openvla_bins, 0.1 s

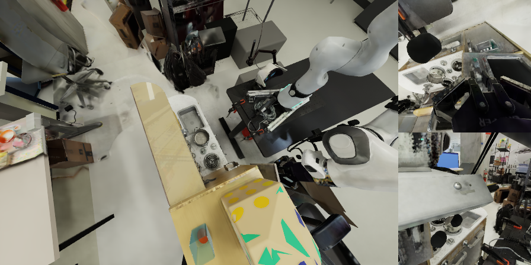R 358 190 548, -36 29 89, 9 96 -27, 20. Camera 986, -1 -27 -96

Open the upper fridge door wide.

130 128 128 128 129 130 1
